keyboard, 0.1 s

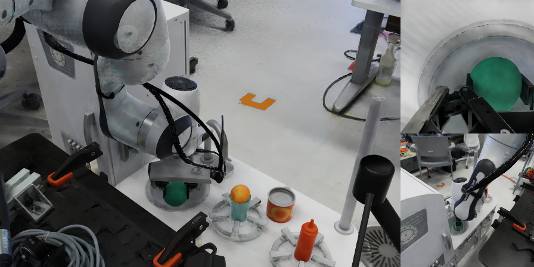R -61 819 828, -7 100 6, -100 -7 -1, 54. Camera 809, 0 60 80, 100 0 0

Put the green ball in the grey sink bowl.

> f1 x40
